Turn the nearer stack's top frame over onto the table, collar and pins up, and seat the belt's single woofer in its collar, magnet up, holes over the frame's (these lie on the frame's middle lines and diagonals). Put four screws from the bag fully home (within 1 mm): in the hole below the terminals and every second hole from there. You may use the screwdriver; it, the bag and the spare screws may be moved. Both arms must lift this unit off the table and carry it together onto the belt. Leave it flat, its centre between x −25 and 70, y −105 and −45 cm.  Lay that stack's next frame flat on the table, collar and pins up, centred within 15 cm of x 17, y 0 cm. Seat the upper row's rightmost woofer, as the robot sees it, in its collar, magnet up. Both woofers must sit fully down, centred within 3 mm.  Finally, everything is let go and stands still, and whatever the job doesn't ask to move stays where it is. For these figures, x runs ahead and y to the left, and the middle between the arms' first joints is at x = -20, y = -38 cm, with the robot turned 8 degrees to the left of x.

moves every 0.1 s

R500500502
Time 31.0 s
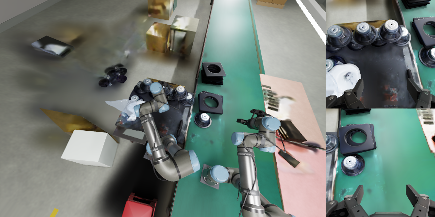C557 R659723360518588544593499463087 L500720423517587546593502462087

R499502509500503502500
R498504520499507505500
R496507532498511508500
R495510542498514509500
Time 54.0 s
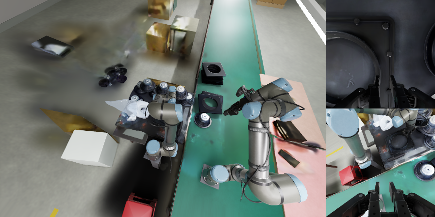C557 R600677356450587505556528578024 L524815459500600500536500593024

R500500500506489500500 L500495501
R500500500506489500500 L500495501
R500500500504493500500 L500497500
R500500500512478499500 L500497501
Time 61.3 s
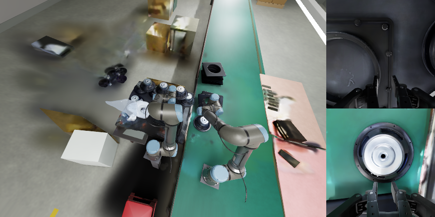C557 R618806429500600500403500523032 L524813459500600500536500593032

hold
hold
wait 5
R501500499500501501500
R502500498501504502500
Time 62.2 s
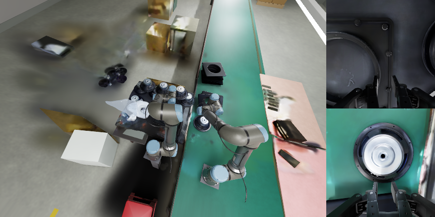C557 R618806429500600500403500524032 L524813459500600500536500593032

R504499496501509503500
R505496494501514504500
R506494492501519506500
R507493490502523508500
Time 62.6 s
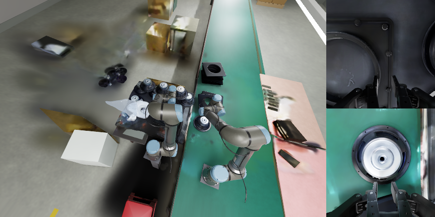C557 R620805427494600501409494541032 L524813459500600500536500593032

R508493488502527509500
R509492487501529510500
R509491486501532512500
R510489485500534513500
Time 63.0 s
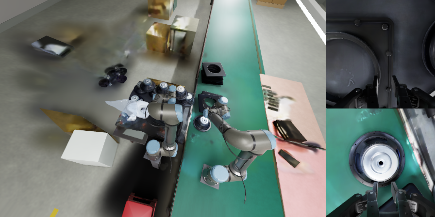C557 R623803423484599506428484567032 L524813459500600500536500593032

R510488484499535514500
R510486484498536514500
R509486483498536515500
R508485482497536515500
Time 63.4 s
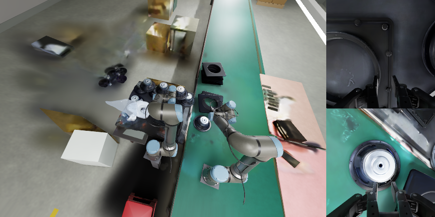C557 R626798416470594515474476594032 L524813459500600500536500593032

R508485482496535516500
R508484483496533516500
R508484483496531516500
R507484484495529516500
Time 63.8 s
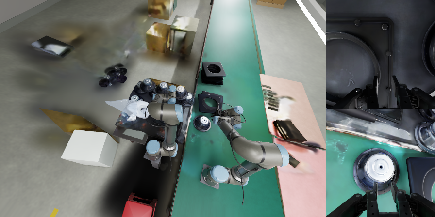C557 R629793409460588525518481596032 L524813459500600500536500593032

R506485484495528515500
R505486486495525514500
R504487487496522513500
R504488489496518512500
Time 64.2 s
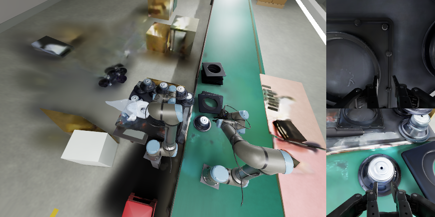C557 R631789404453582533549493587032 L524813459500600500536500593032

R503490490497514509500
R502493493498510506500
R501495496499506504500
R501497499499503502500
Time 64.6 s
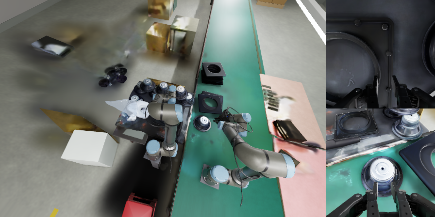C557 R631787402451579536559500580032 L524813459500600500536500593032

R501498500
hold
hold
hold
R500506502
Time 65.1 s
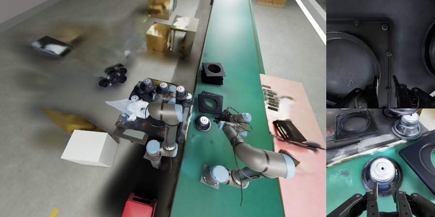C557 R632787402451579536560500580032 L524813459500600500536500593032

R501526504
R501551505
R501571503
R500574499
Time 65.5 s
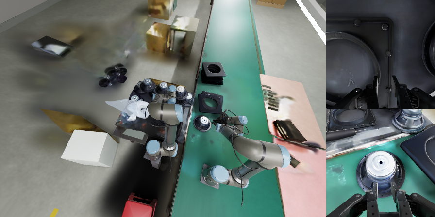C557 R632804403451579537560500580032 L524813459500600500536500593032

R499566495
R498545493
R499522496
R499506498
